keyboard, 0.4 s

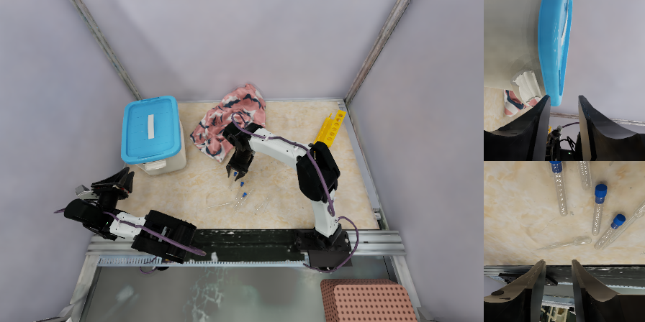R -59 759 351, -24 97 -4, 88 20 -43, 26. L -443 657 323, -4 10 99, -4 -99 10, 28. Camera 859, -3 87 48, 100 3 0

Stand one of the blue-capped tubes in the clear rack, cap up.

R> d7 f4 s1 k2 q1 l2 x1 L> r1
